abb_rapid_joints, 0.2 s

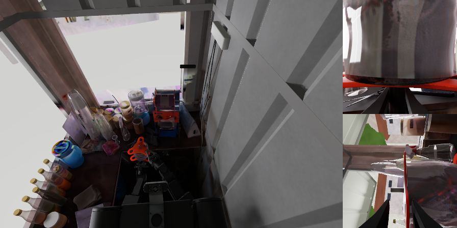R joints -7 -5 30 -97 -90 -7 9, 440 92 200, 77 62 14, 11 8 -99, 29. L joints 10 -1 -10 54 2 10 56, 495 164 50, 86 -4 50, 0 -100 -8, 18. Camera -100 -62 1188, 67 -2 -75, -7 -100 -3
T_ROB_R: MoveAbsJ [-6.9,-5.3,30.1,-96.6,-89.8,-7.4,8.6], vmax, fine, tool0;
T_ROB_R: g_MoveTo 28.5;
T_ROB_L: MoveAbsJ [10.1,-0.9,-10.1,54.3,2.4,9.7,55.6], vmax, fine, tool0;
T_ROB_L: g_MoveTo 17.6;

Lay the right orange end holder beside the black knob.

T_ROB_R: MoveAbsJ [-6.8,-5.3,30.1,-96.5,-90.0,-8.0,8.6], vmax, fine, tool0;
T_ROB_R: g_MoveTo 28.0;
T_ROB_L: g_MoveTo 0.0;
